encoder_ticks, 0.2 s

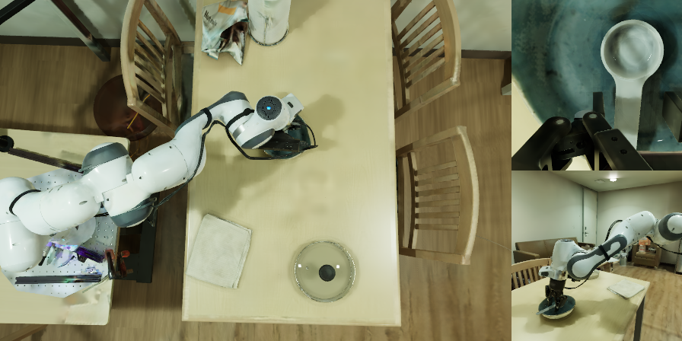R joints 16 62 19 -64 -21 135 -50, 725 388 32, 18 10 -98, -98 4 -18, 50. Camera 652 36 1350, -2 14 -99, 100 6 -1
2229,2748,2266,1324,1804,3582,1483,50

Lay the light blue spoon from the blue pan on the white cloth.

2233,2752,2259,1327,1798,3597,1486,50
